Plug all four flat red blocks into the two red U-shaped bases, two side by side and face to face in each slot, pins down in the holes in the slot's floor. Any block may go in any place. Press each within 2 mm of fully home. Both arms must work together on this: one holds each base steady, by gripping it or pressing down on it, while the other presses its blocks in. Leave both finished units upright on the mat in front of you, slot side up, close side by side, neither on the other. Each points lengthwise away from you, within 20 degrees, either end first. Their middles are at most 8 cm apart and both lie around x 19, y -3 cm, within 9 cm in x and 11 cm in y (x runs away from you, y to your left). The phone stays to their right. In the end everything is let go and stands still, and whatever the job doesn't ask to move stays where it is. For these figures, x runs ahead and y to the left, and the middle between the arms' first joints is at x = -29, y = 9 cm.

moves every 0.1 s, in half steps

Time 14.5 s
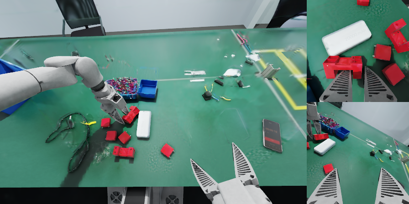C557 R542604269504563577588462527119e592570152 L458655321522596483445498416031e423536261

L500502502500500500463
L500502502500500500475
L500502500500500500475
L500500498500500500475
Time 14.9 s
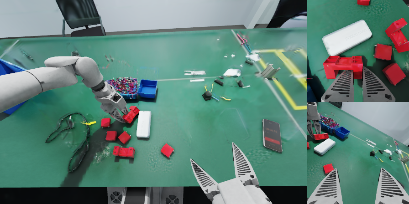C557 R542604269504563577588462527119e592570152 L458655322522596484445498416026e424536261

hold
hold
hold
hold
L500488502502500498490
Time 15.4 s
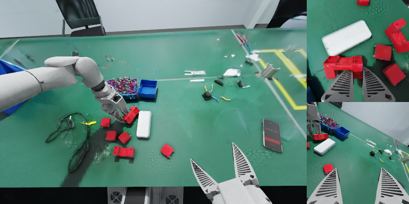C557 R542604269504563577588462527119e592570152 L458655321522596483445498417026e423535261

L502476502502502496490
L514450501505508488490
L528434499509514480490
L554422495513520473490
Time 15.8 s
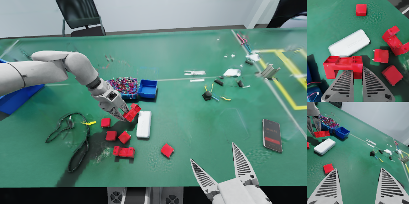C557 R542604269504563577588462527119e592570152 L462646321530594486440507420026e417527261

L572420494517522471490
L580440492517520473490
L576458490515518475490
L573468488513516477490
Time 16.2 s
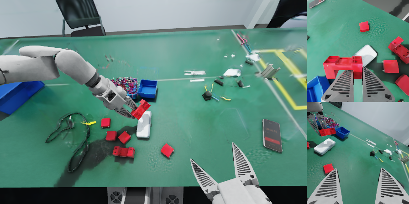C557 R542604269504563577588462527119e592570152 L476636319545589491433526430026e412520260

L548478491507510488490
L550488491511512485490
L568494490517516477490e482512501
L559494485511514479490e480514503
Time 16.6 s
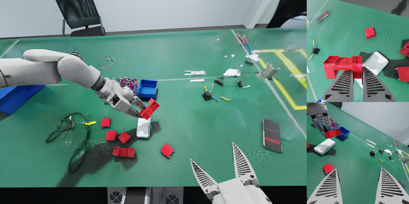C557 R542604269504563577588462527119e592570152 L488634319554584495431540439026e410519260

L543500488513514479490
L544498492521518475490
L529496488531534480490
L509498489540548492490
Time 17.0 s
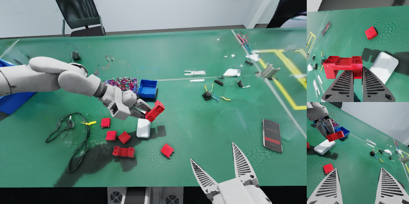C557 R542604269504563577588462527119e592570152 L493635318563578499428558462026e408523260

L506494496546558496490
L510490495530540496490
L510492493528538499490e500500500
L506496496526532499490e494498500
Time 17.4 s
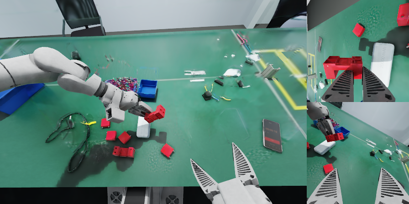C557 R542604269504563577588462527119e592570152 L494634317563578499422563502026e411523260

L502498496532538496490
L502498496526534497490
L510488499534542496490
L506492500528532499490
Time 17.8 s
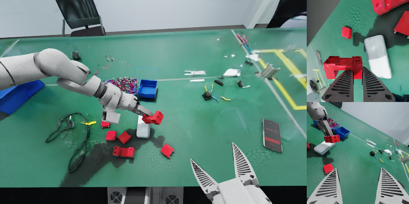C557 R542604269504563577588462527119e592570152 L493635317563578498428559535026e410521260

L512488497536544496490
L506492502552562495490
L512488501554564495490e474486495
L510488499548556495490
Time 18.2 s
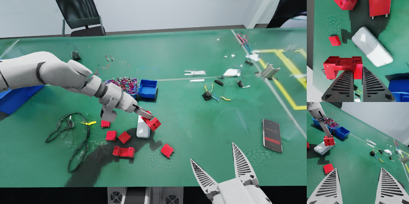C557 R542604269504563577588462527119e592570152 L494635317563578499452540578026e406518259

L526488497537536484490
L542490494529522474490
L558496491525516473490
L570500490525512475490
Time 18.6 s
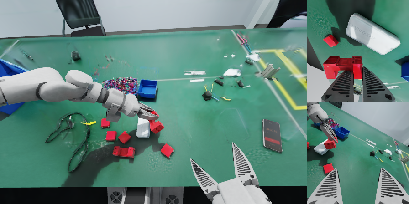C557 R542604269504563577588462527119e592570152 L502633316574567504471527592026e400522259

L558498489517508481490
L557496487515508485490
L566496493519508483490
L571496488519508483490
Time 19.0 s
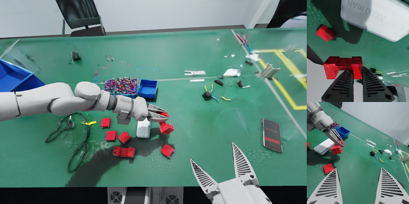C557 R542604269504563577588462527119e592570152 L514633315581558508479517596026e400528260

L545500488509504489490
L540498490511504489490e500530502
L540496494515506487490
L536500492513504487490
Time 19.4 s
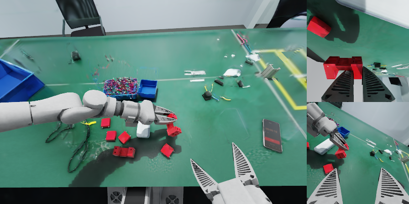C557 R542604269504563577588462527119e592570152 L522633313586551509483510598026e401534261

L528500497511502489490
L526496499510502491490
L516496501506502496490
L514498501506502496490
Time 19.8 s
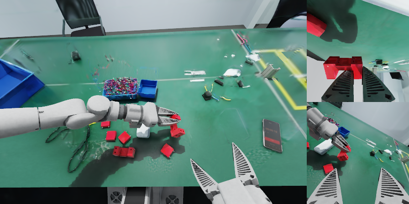C557 R542604269504563577588462527119e592570152 L526633312588546511485505599026e402538261

L514498503506502494490
L514500501506500494490
L512500501508500496490
L512500499508502496490
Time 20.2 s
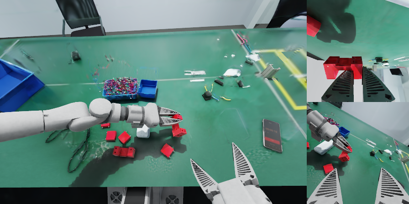C557 R542604269504563577588462527119e592570152 L528634312590543512486501599026e403540261

L514500497506502494490
L508500500
hold
L502496504
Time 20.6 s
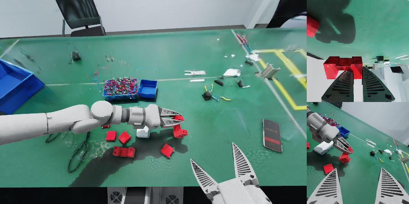C557 R542604269504563577588462527119e592570152 L529634312590541512487500599026e403542261

L502496504
L502496504
L500496502
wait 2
R498504502498502504500e498504498
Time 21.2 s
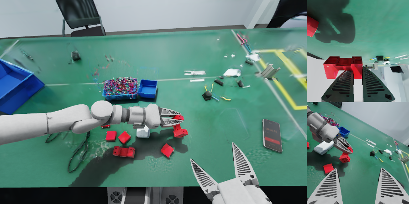C557 R542604269503564577588462527119e591571152 L529634312591541512487500599026e403542261

R494516506497504514500e494512492
R491530517494508530500e485524481
R487544525492514544500e477536473
R484548537493518554500e468546470
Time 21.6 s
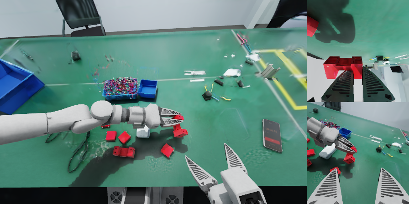C557 R539612272492567574596485523119e588575148 L529634312591541512487500599026e403542261

R482548545493518562500e462552468
R487544551497518566500e454554468
R489542555501520566500e446556467
R491540553503518564500e442556469
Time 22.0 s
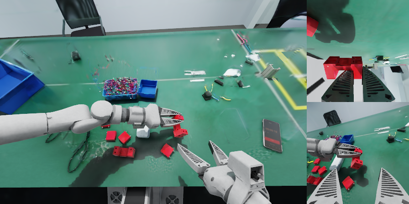C557 R534622281470560574594531513119e579586142 L529634312591541512487500599026e403542261

R493538548507516558500e441552475
R496536542509514552500e441546477
R494534532508512544500e445540483
R493528524508510534500e453532486
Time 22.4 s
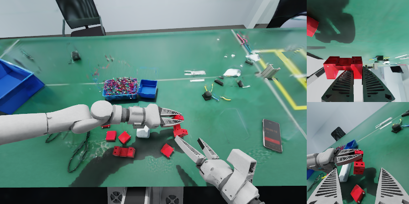C557 R531630288458544579579560508119e568594138 L529634312591541512487500599026e403542261

R493520516507508526500e461524490
R497512510505504516500e476514493
R500504506502502506500e490506499
hold
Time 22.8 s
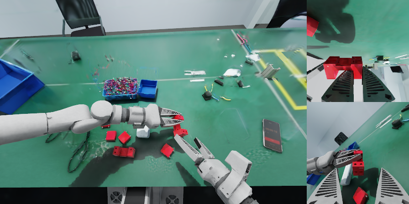C557 R530632290456538581574567508119e564597137 L529634312591541512487500599026e403542261

hold
hold
hold
R496504506500500500460
R493506510500500500460
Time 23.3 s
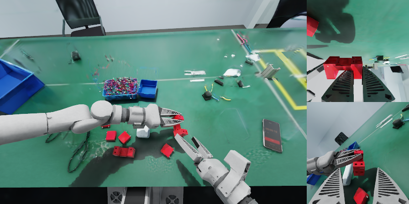C557 R529632290456538581573567508088e564598138 L529634312591541512487500599026e403542261

R495506512500500500460
R499504510500500500472
R498504508500500498481
R498506508
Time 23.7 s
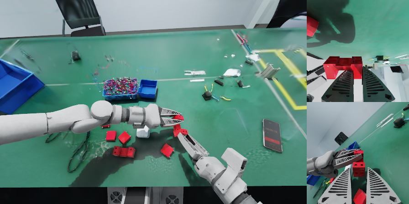C557 R528633292456538581574567508047e564599139 L529634312591541512487500599026e403542261

R496506508
R499506510
R498504508
R498504508
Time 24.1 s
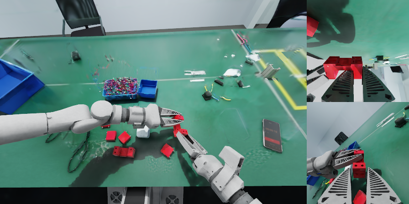C557 R527634294456538581574567509047e564599141 L529634312591541512487500599026e403542261

R498504506
R500504506
R500504506
R500504504
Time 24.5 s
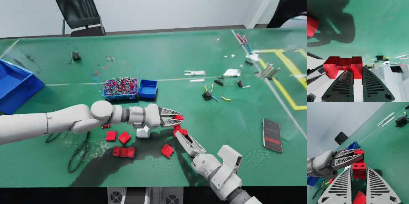C557 R526634295456538581574567509047e563600142 L529634312591541512487500599026e403542261

R500502504
R500504504
R498504504
R498504506
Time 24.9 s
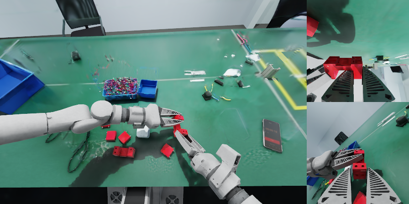C557 R526635295456538581574567509047e563600142 L529634312591541512487500599026e403542261

R500504506
R500504506
R498504504
R500504504
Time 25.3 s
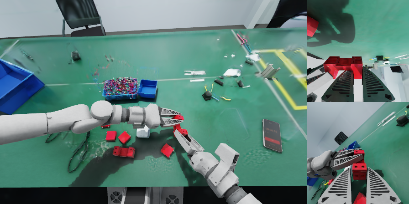C557 R525635296456538581574567508047e563601143 L529634312591541512487500599026e403542261

R502502502500500500483
R502502502500500500483
R500500500500500500490
R500500500500500500490
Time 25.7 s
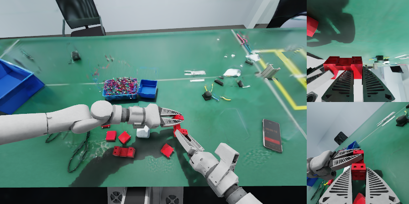C557 R525635296456538581574567508041e563601143 L529634312591541512487500599026e403542261

R500500500500500500490
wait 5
L500500500500500500517
L500500500500500500517
L500502500500500500516
hold
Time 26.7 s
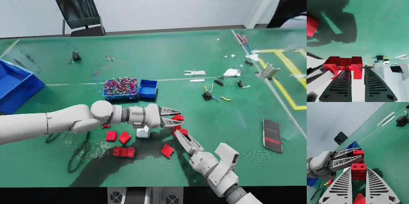C557 R526635296456538581574567508041e563601143 L529634312591541512487500599041e403542261

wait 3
L494496500
L486494499
L478490497
L472490495
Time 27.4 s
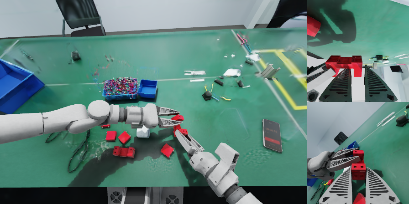C557 R526635296456538581574567508041e563601143 L527632312591540513487500599041e401541260

L472490497
L476490497
L478492497
L484494497
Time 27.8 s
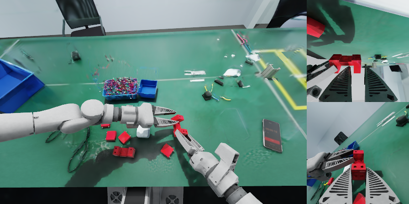C557 R526635296456538581574567508041e563601143 L523630312591540513486499599041e397539260

L486496497500500500514
L486496495500502500514
L484496495500502502508
L486496497
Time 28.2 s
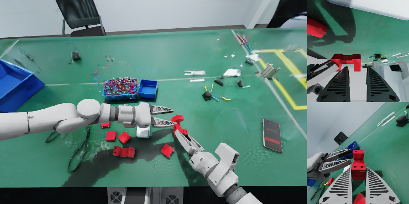C557 R526635296456538581574567508041e563601143 L520629311591540512487499599054e395538259

L486496497
L486502497
L488502495
L488502495
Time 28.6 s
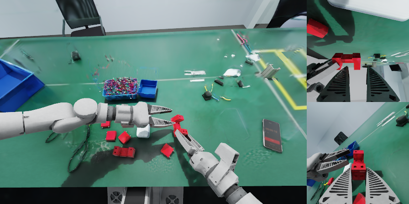C557 R526635296456538581574567508041e563601143 L518628311591540512487499599054e393537259

L490502497
L490502497
L490502495
L492502494
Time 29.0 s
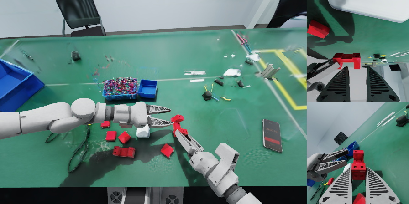C557 R526635296456538581574567508041e563601143 L517627311591540512487499599054e392536259

L492502496
L492502496
L492502496
L492502494
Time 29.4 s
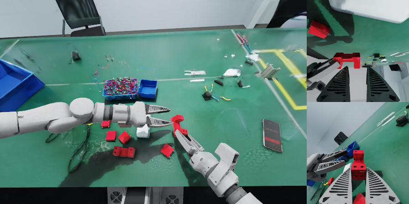C557 R526635296456538581574567508041e563601143 L516627311591540512487499599054e391535258

L492502494
L492502496
L492502496
L492502496
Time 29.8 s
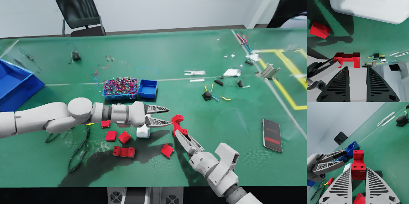C557 R526635296456538581574567508041e563601143 L515626311591540512487499599054e390535258

L494504496
L496504496e492506496
L496504496
L496508494
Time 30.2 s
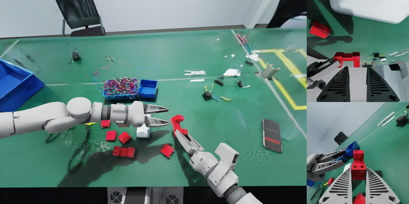C557 R526635296456538581574567508041e563601143 L514626311591540512487499599054e389535258

L498508494
L498504498
hold
hold
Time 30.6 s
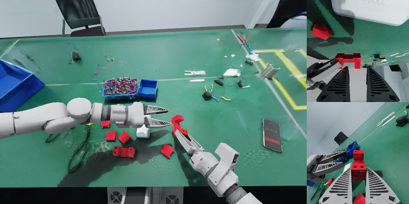C557 R526635296456538581574567508041e563601143 L514627310590541512487499599054e389535258

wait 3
R500500496504502492490
R502500492505502482490
R503500482507502472490
R505500478508500466490
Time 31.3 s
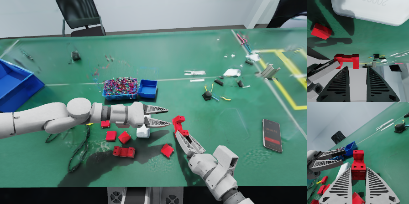C557 R527635295464541584584554510041e563599139 L514627310590541512487499599054e389535258

R501506472506500468490
R503514472504500470490
R503514476503500476490
R501516482503500480490
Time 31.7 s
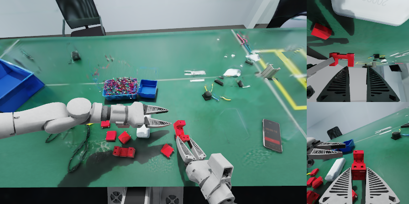C557 R528638290472545585593536511041e563596134 L514627310590541512487499599054e389535258

R501520488501500482490
R501520490501500484490
R504516492501500486490
R501514490501500488490
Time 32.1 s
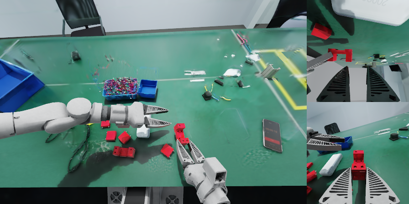C557 R528642288477547585596525512041e563595132 L514627310590541512487499599054e389535258

R502508494502500492490
R502508496502500492490
R502510498501500490490
R502512496499500490490
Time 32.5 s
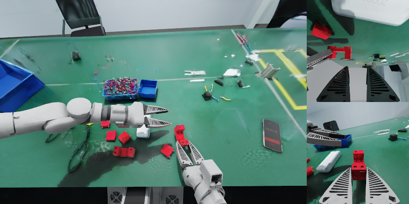C557 R528644287480548586597519512041e563594131 L514627310590541512487499599054e389535258

R502508498501500490490
R500508498501500490490
R500506500502500492490
R502504502502500494490
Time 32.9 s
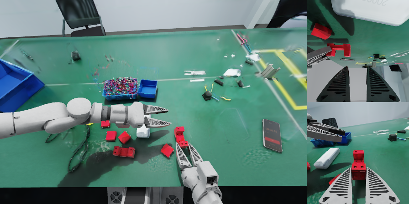C557 R528646286483549586598513512041e563594131 L514627310590541512487499599054e389535258

R502502502502500494490
R504504502
R504504502500500494490
R504504502500500494490
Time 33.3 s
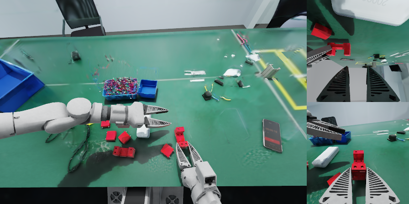C557 R528647286484549586599510512041e563594131 L514627310590541512487499599054e389535258

hold
R500500502502500496490
R500502500502500494490
R502502502500500494490
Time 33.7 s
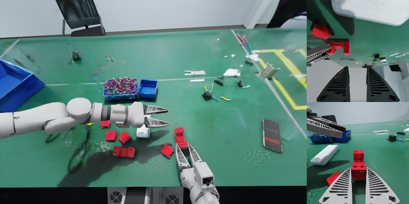C557 R528648286486550586599507512041e563594132 L514627310590541512487499599054e389535258

R502500504500500494490
R500502502502500492490
R500502502502500492490
R500502502502500494490
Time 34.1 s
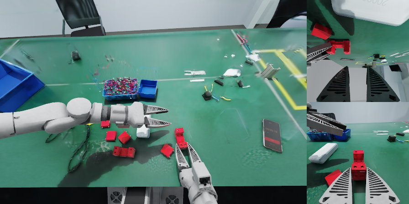C557 R528650286488550586599502512041e564594132 L514627310590541512487499599054e389535258

R502500502
hold
R504498504
R504500502
R502500502
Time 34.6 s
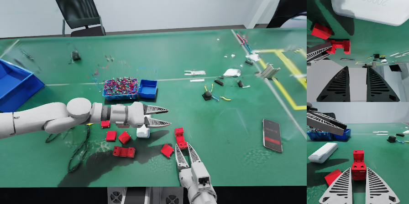C557 R528650286488550586599501512041e564594132 L514627310590541512487499599054e389535258

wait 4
R500502500
R500504500500500498490
R500504500
R500506500
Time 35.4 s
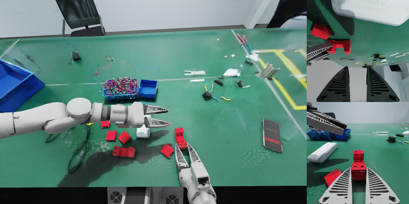C557 R528650286489550586599501512041e564594133 L514627310590541512487499599054e389535258

R500506500
R500504500
R500504500
R500506500
